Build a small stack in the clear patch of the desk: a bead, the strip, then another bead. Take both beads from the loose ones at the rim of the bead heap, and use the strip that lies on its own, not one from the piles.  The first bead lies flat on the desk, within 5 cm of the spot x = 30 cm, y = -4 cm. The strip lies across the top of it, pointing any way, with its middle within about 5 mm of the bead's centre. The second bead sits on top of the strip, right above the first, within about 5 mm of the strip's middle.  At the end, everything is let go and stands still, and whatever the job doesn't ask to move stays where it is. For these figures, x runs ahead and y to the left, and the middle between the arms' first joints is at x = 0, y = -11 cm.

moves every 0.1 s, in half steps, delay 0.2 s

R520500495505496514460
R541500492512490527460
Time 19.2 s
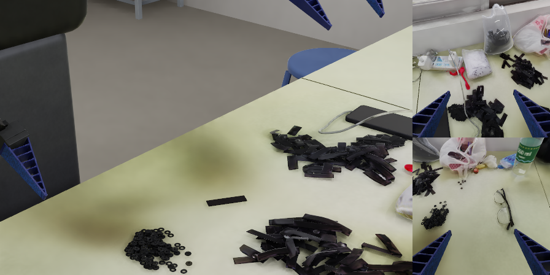C526 R444602411568559457444504417104e346538476 L554570492546556431416501445103e478545584

R577490497517484539460
R590496509522482550460
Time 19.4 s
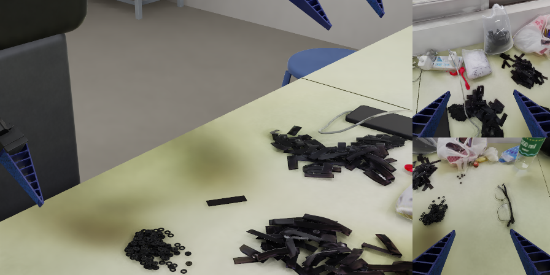C526 R448604411560572464447501415065e353548469 L554570492546556431416501445103e478545584

R600502535526478561460e727622321
R604506554530474571469e741548210
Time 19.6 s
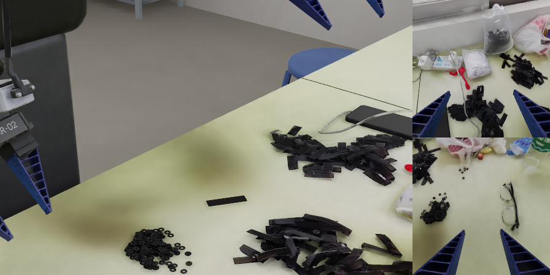C526 R453604412553579469450500413044e362556461 L554570492546556431416501445103e478545584

R601508568529470576486e755446154
R578512556522468586500e773378205
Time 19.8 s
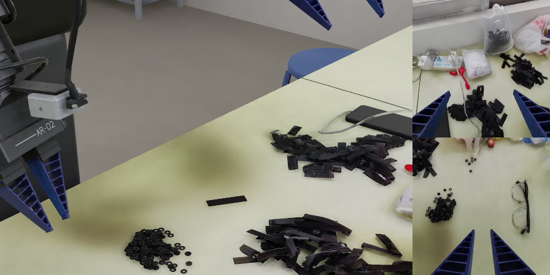C526 R463606419542589484456505410017e379563442 L554570492546556431416501445103e478545584

R556520541510478578500e745382326
R553524530500488562500e705406431
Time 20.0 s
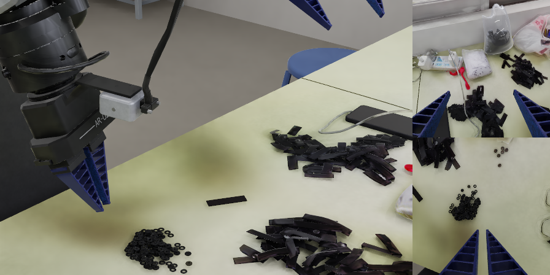C526 R472609430520598501468507406014e404556416 L554570492546556431416501445103e478545584

R547520525495496529500e622446491
R531520528498500507500
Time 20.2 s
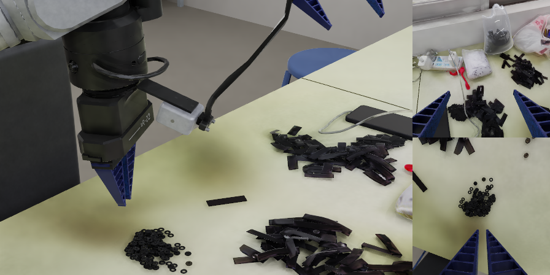C526 R476610433503600501470502405014e417551411 L554570492546556431416501445103e478545584

R515516519
R514510515
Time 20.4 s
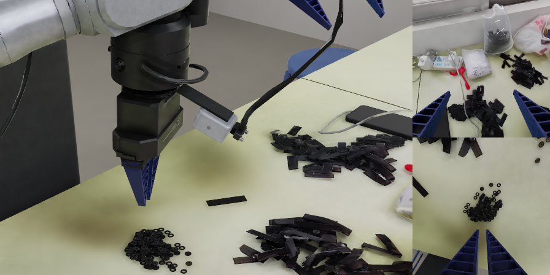C526 R480613436500600501470500404014e426548412 L554570492546556431416501445103e478545584

R507504505e513482488
R504502502e511482485
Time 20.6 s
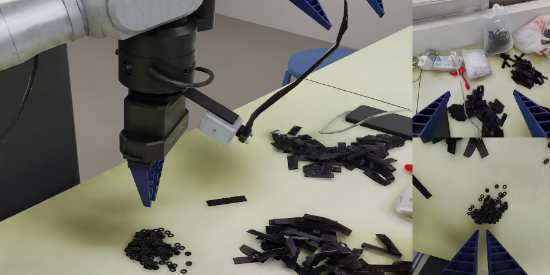C526 R481614437500600501470501404014e427547412 L554570492546556431416501445103e478545584

R502500493
hold
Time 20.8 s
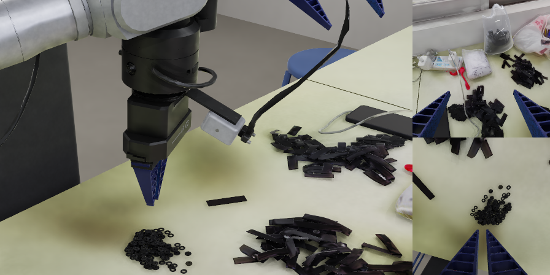C526 R481614438500600501470501404014e427546411 L554570492546556431416501445103e478545584

hold
hold
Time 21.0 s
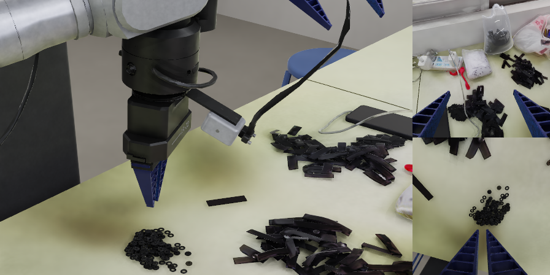C526 R481614438500600500470500404014e428546411 L554570492546556431416501445103e478545584

R511514506500504500500
R521526514500506500500
R522534515499508501500
R518538511499508501500e522486504
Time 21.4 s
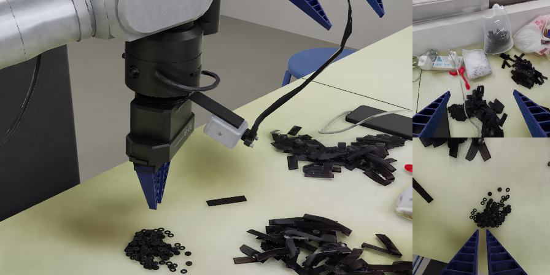C526 R483616439500600501468501405014e429546412 L554570492546556431416501445103e478545584

R510536507500508500500e517484495
R504532496497506500500
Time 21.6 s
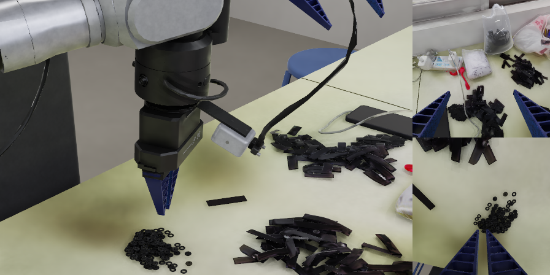C526 R486620441500600501465501406014e431545413 L554570492546556431416501445103e478545584

R501524499
R500516503
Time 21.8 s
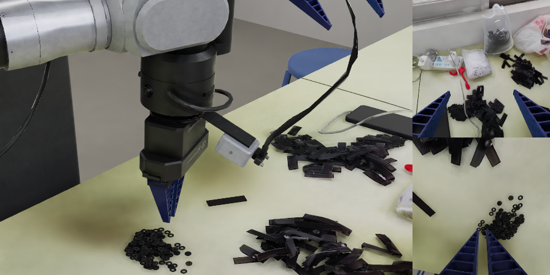C526 R486623440500600500463500407014e432545413 L554570492546556431416501445103e478545584

R499508501e503494494
R499504501e505492493
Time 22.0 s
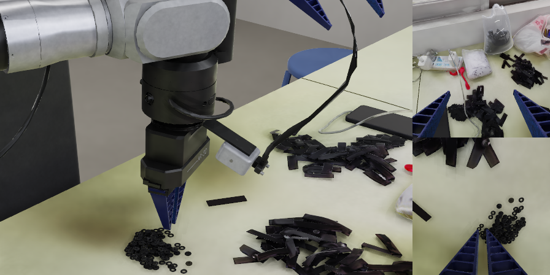C526 R486625440500600500462500407014e433545413 L554570492546556431416501445103e478545584

hold
hold
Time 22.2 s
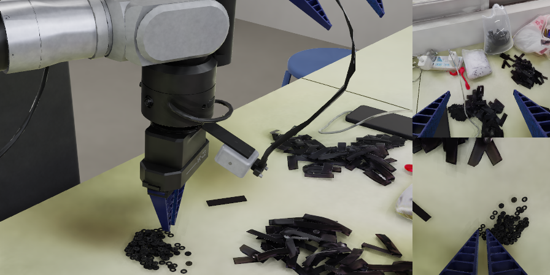C526 R486625441500600500462500407014e433544413 L554570492546556431416501445103e478545584

hold
R500504500
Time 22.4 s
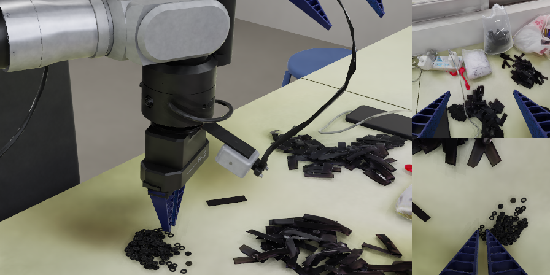C526 R486625441500600500463500407014e433544413 L554570492546556431416501445103e478545584

R501510501
R501512501
R500512503
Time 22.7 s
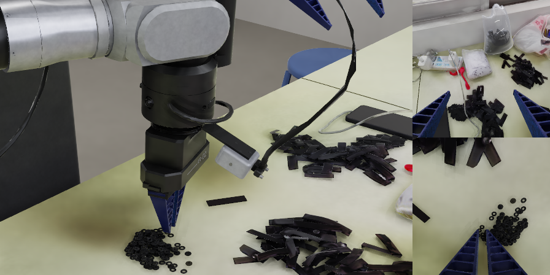C526 R486626440500600500462500408014e433544413 L554570492546556431416501445103e478545584

R499510501
R497508503e504492496
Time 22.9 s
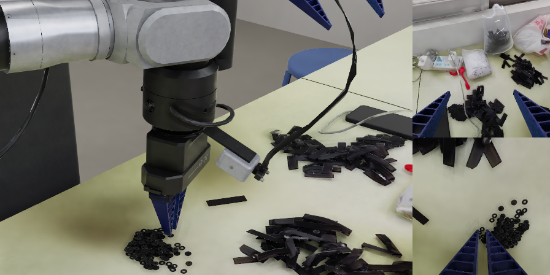C526 R487627440500600500462500407014e433544413 L554570492546556431416501445103e478545584

R500504503500500500493e505492493
R499502501500500500493
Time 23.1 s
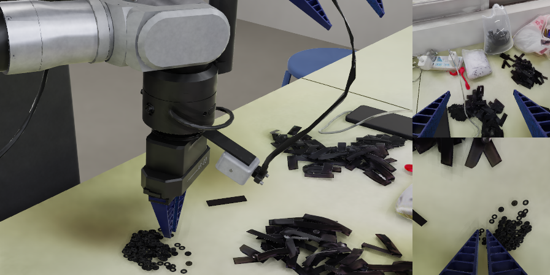C526 R486628441500600500462500407014e433544413 L554570492546556431416501445103e478545584

hold
hold
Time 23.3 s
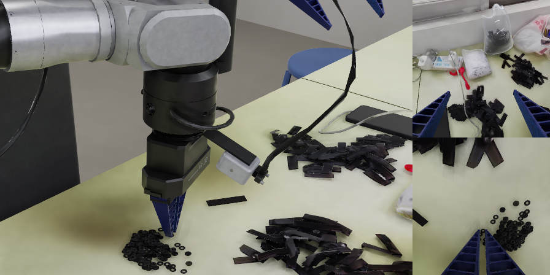C526 R487628441500600500462500407007e434543413 L554570492546556431416501445103e478545584

hold
hold
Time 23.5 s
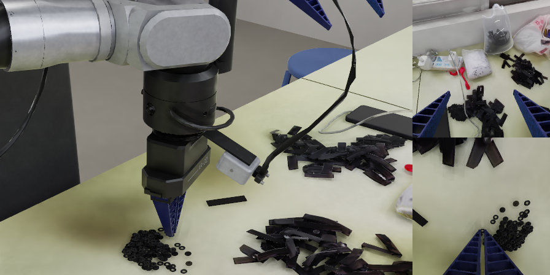C526 R487628441500600500462500407007e434543413 L554570492546556431416501445103e478545584

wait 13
R497494500
R497484500
R507472505
R518462511
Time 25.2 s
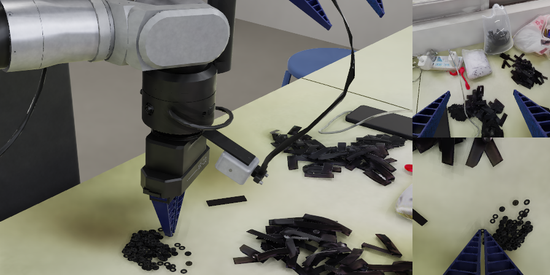C526 R486627441499600500462500408007e434543412 L554570492546556431416501445103e478545584

R527472521
R534486528
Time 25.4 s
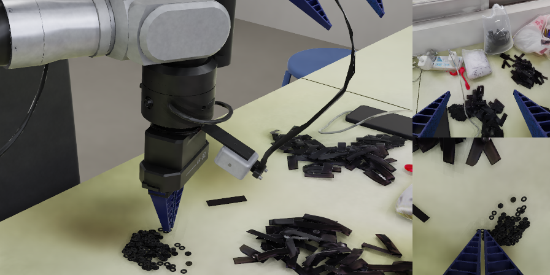C526 R487624441499600500462499408007e435542413 L554570492546556431416501445103e478545584

R533498527e537482523
R534504525e537482523
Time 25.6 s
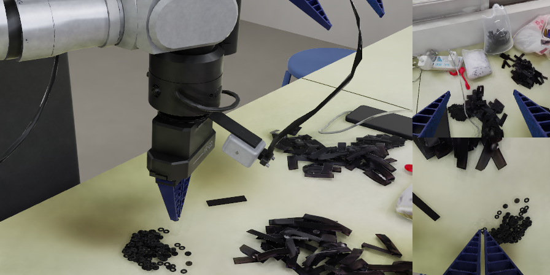C526 R490623444500600500462500407007e438541414 L554570492546556431416501445103e478545584

R528506515
R519506515
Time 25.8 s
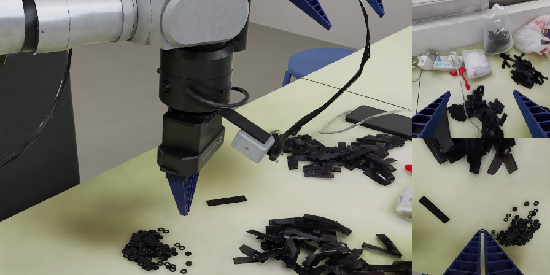C526 R493623447500600500462500408007e441540417 L554570492546556431416501445103e478545584

R511504506
R507498505
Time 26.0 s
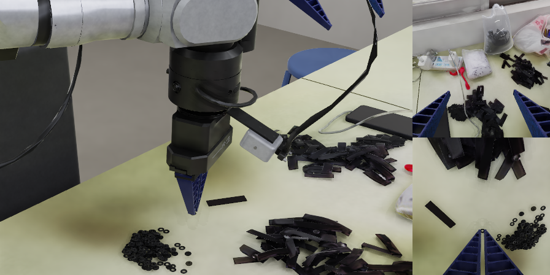C526 R494624448499600500462500408007e443539419 L554570492546556431416501445103e478545584

R504496499
R506496500
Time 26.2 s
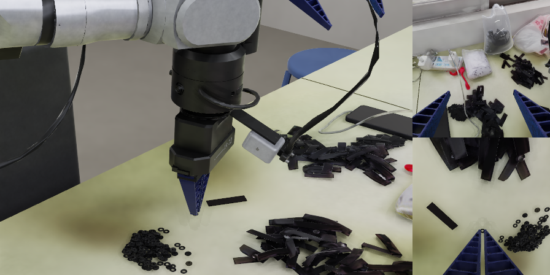C526 R495625448499600500462500408007e443539419 L554570492546556431416501445103e478545584

R504496502
R504496502
R503498500
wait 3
R508500506
R515500511
R515506511
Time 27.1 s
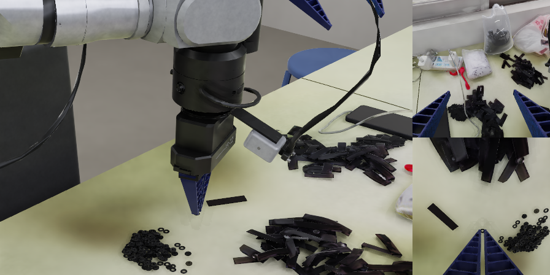C526 R496624449500600500462500407007e444539420 L554570492546556431416501445103e478545584

R514510506
R508514503
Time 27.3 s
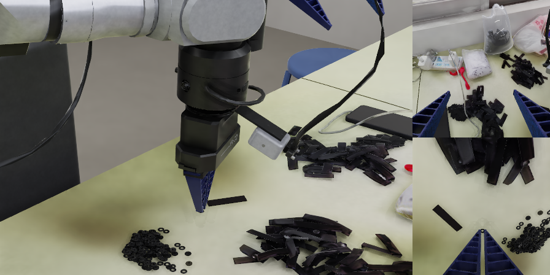C526 R497625450500600500462500407007e445539422 L554570492546556431416501445103e478545584

R503514500e510490502
R499512499e507488496
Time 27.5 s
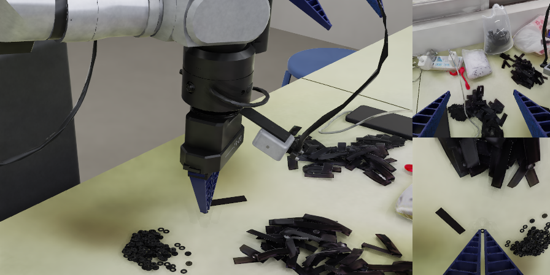C526 R499626451500600500462500407007e446538423 L554570492546556431416501445103e478545584

R499508493
R497506494
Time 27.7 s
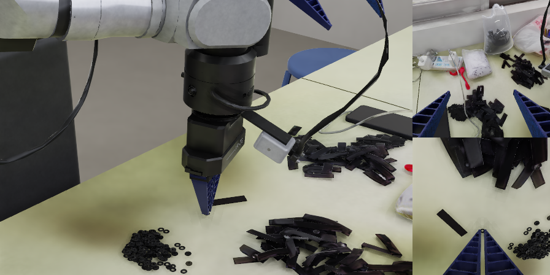C526 R499627451500600500463500407007e447538423 L554570492546556431416501445103e478545584

R497504497
hold
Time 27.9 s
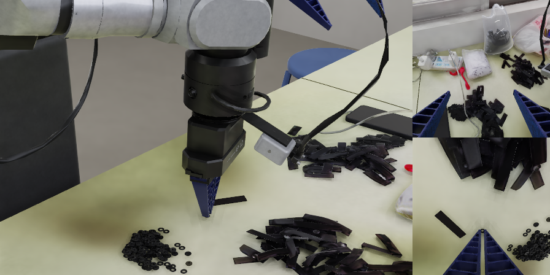C526 R499627451500600500463500407007e447537423 L554570492546556431416501445103e478545584

hold
R499502499500500500507
R499500499500500500507
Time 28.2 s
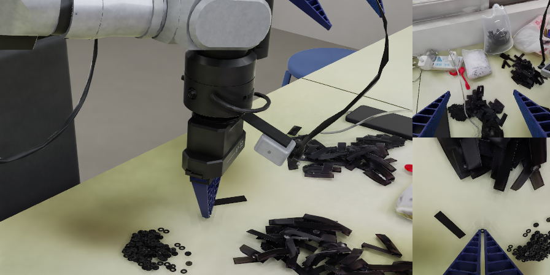C526 R499627451500600500462500407007e447537423 L554570492546556431416501445103e478545584

R500500500501500501505
hold
